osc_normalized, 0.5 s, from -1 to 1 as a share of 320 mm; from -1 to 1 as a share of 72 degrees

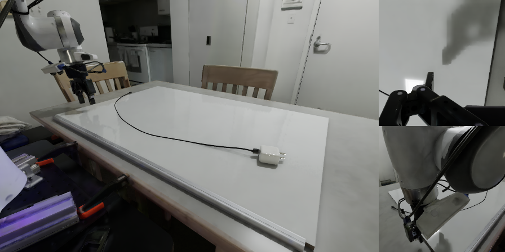R 383 390 27, -1 -15 -99, -3 99 -15, 88. Camera 37 -432 297, 71 55 -44, 61 -80 -1

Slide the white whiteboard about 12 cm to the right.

[0.000, -0.018, -0.035, 0.000, 0.000, 0.000, -1.00]
